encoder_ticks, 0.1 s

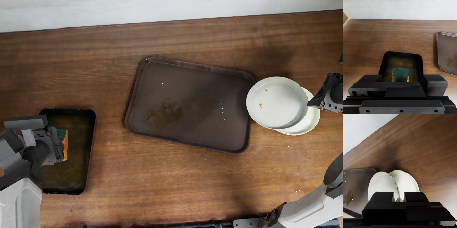R joints -37 107 78 -42 -27 -11, 341 -423 90, 51 18 -84, -27 -90 -35, 1. L joints 28 68 36 -17 19 20, 271 343 90, 69 -1 -72, 0 -100 1, 36. Camera 37 10 884, 36 -1 -93, -8 -100 -2
1621,3262,2939,1571,1742,1917,1,2363,2824,2452,1853,2264,2279,36

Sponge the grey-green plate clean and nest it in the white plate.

1619,3260,2944,1570,1738,1917,0,2363,2824,2452,1854,2265,2280,0
